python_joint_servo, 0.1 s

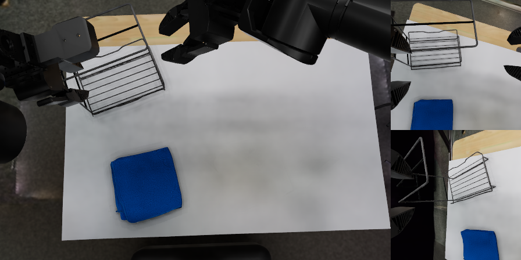R joints 61 -157 -59 -86 98 -21 -40, 499 45 329, -2 62 -78, -100 -5 -1, 41. L joints -79 60 -65 -130 6 80 -80, 437 207 322, 17 -24 -96, -97 -22 -12, 40. Camera 204 6 990, 20 -1 -98, -4 -100 0
right.servo_j([1.058, -2.735, -1.033, -1.508, 1.707, -0.360, -0.693])
right.gripper.move(0.041)
left.servo_j([-1.378, 1.039, -1.127, -2.273, 0.099, 1.400, -1.403])
left.gripper.move(0.040)

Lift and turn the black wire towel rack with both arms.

right.servo_j([1.104, -2.779, -1.030, -1.448, 1.818, -0.214, -0.750])
left.servo_j([-1.458, 0.968, -1.227, -2.158, 0.041, 1.408, -1.413])
